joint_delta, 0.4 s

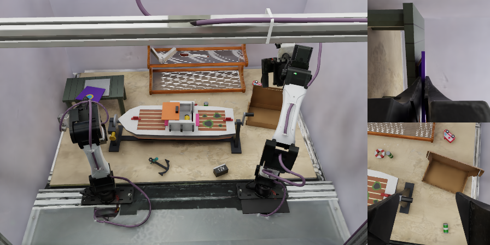R joints -21 64 91 -61 -25 -16, 279 -342 363, 85 12 -52, 15 -99 0, 87. L joints 12 91 21 66 -25 -90, 394 430 158, 80 60 -7, 8 1 100, 5. Camera -638 29 1172, 66 -2 -75, -4 -100 0

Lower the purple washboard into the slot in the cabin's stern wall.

L500499500499500503495
